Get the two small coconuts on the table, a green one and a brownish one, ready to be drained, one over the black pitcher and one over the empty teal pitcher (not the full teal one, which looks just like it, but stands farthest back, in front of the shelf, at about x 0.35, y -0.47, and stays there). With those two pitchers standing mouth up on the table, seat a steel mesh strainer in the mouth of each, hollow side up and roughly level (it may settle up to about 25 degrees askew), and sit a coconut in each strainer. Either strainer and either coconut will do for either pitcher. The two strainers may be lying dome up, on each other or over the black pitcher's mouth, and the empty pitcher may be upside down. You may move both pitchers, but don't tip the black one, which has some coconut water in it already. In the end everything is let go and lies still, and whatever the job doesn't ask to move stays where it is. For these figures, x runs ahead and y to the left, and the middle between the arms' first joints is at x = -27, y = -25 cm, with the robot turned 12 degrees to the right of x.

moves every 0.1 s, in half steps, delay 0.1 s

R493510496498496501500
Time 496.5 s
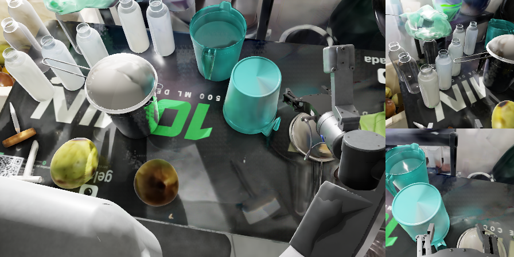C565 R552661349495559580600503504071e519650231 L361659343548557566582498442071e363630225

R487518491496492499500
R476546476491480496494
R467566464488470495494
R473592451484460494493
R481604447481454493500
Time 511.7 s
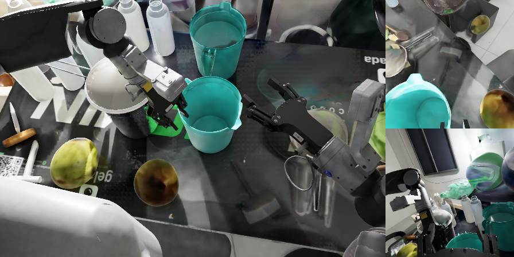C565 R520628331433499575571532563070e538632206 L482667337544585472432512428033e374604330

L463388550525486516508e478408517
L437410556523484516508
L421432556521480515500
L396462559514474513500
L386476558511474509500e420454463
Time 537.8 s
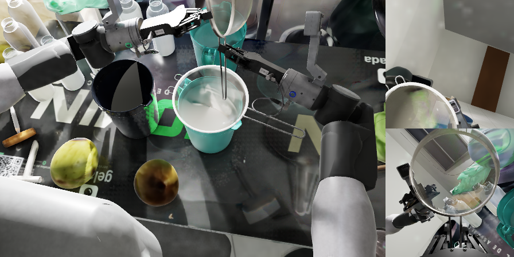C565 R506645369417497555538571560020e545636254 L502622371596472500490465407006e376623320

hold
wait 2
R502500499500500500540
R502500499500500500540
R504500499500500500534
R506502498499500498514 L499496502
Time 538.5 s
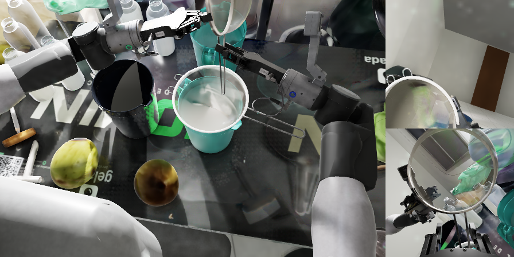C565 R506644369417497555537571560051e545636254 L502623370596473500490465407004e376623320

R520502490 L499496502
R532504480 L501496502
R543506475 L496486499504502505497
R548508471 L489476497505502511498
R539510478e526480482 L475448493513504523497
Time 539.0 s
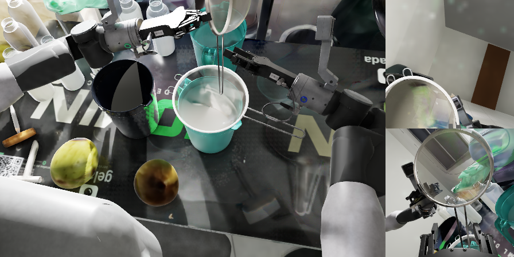C565 R512644364416497554537570561059e548634252 L501622371597476500491465407004e374621321

R527510486e521482488 L467430487520508534498
R510512493 L454402484527512542498
R506504498 L447392482531512549498
R502504499 L439406482533512551498e453406511
R502504501 L434428482533512551498e469418507
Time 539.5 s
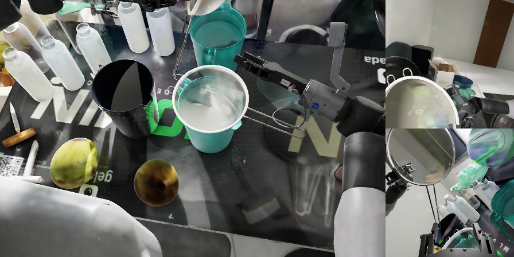C565 R516645362417497555537570560059e551632249 L491605367599514490493479402004e360602325

R502504501 L425476480533514549498
Re512490499 L417508478534516546498
Re512488499 L410550476531516549498
R502504499 L407566473532516551498
L408576470532518551498
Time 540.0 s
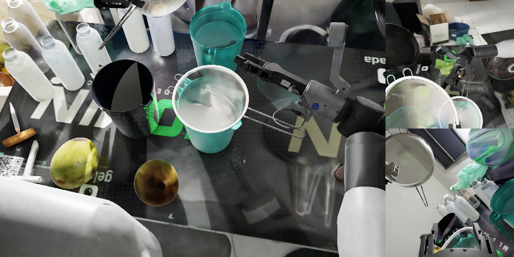C565 R516646362417498555538570560059e552631249 L470608362580559488483503401004e352586323

L410576470531518549498
L418580468531518549498e475482480
L425584464532518547498
L436588458534520544498
Re510488499 L439594455534520546498
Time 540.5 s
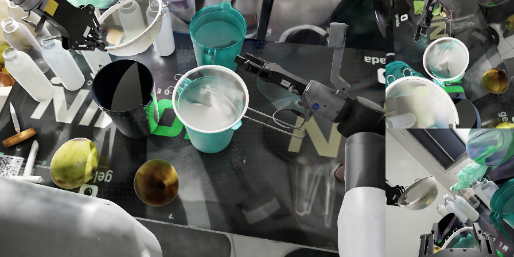C565 R516646362417498555538571560059e553630249 L448629355545589502463521409004e346580319

Re512488499 L450592458528520540498
L459588460522518533498
L471574473515510523498
L485562477508508514498
L492544488504504505498
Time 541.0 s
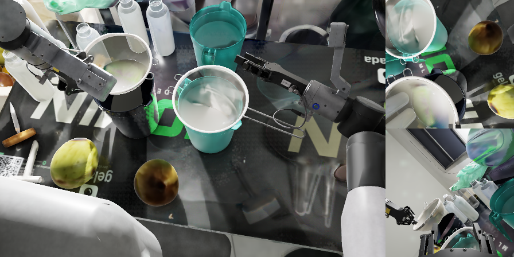C565 R516646362417498555538570560059e554629249 L437649348519596519446527420004e345579318

L497528490e503492503
L499512496e503488503
hold
hold
hold
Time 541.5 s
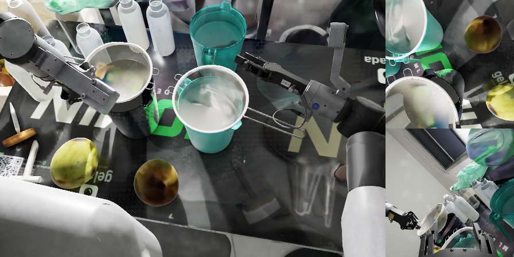C565 R516646362417498555538571560059e554629249 L437654347518596519445526421004e345579318

hold
L498510501495500497498
L496520501492500494498
L491538505490498493498
L492548502489498491498
L492546500493498496498
L493540496
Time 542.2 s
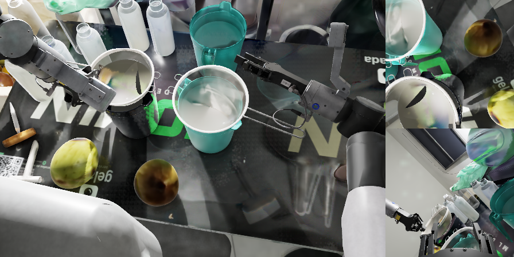C565 R516646362417498555538571560059e554629249 L436661348524596514446525420004e343581317

L497526497
L497518497
L499510498498500501526
L499506498498500501526
L499504498500500500520
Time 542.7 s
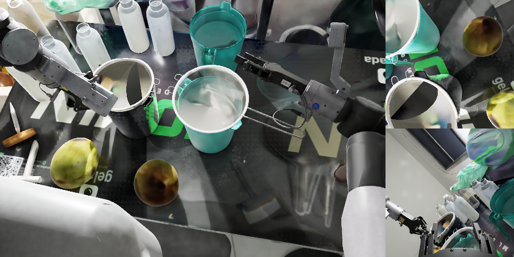C565 R516646362417498555538571560059e554629249 L436665348524596513446524419016e344583317

L499504498
L497504497
L497504497
hold
hold
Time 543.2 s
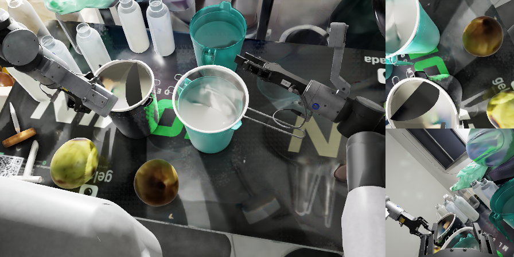C565 R516646362417498555538571560059e554629249 L436666348524596513446524419028e343583316

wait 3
R490498493501498496500 L498492501
R478496483503494489500 L498486499
R453490460506484477507 L496464495498500499506
R436486444505478467507 L497448490497498497506
R419482422509474458509 L507434475489494491521
R410484405511470453505 L516432454478492488518
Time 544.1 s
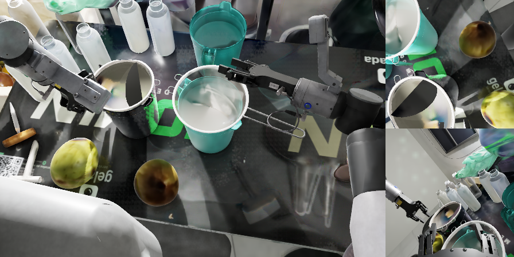C565 R506643354412512546543560567065e558624244 L435659344525597509447521418036e341582314

R412486392511468451500 L522458433470488482528
R421488387513470450500 L528486417467486478519
R430498387513470452500 L525534407467484478514
R434508388511470453500 L526564409471484477505
R452538406511474457500 L525592420475484478500
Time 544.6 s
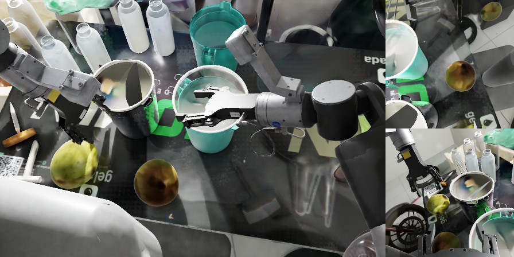C565 R486641328416547527544531584069e567611234 L441656326542590488460507409069e337584309

R466564418512476461500e505482482 L525606436479484479500e493558477
R481598435509480466500e497502484 L523610458484486482500e503562489
R488616443506484471500 L524608476489488484500
R490626451505486474500 L519582486493492492500
R488624451505484476500 L513560488495496497500
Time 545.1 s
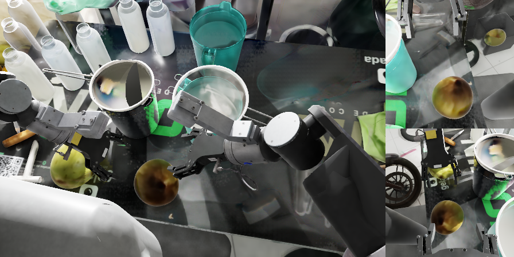C565 R481663312432571520535508593069e568607231 L448681315558580484472501404070e337596305

R486606460503488482500 L509528495
R487592470502492487500 L503510497
R489562484500494494500
R488538489
R496516499
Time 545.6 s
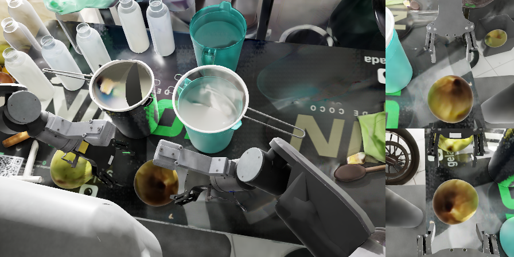C565 R479685305440578517527500596069e565614231 L449686314559579483473500404070e339599306

R498506501
hold
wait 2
R500516500 L501518502
R500532500 L501534502
R498560499 L497560497
